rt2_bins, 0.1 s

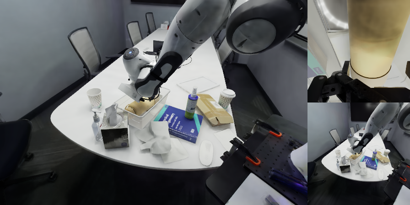R 733 123 105, 25 -40 -88, 96 22 17, 88. Camera 131 572 597, 62 -53 -58, -63 -78 4

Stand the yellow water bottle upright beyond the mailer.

0 128 128 128 128 128 128 0
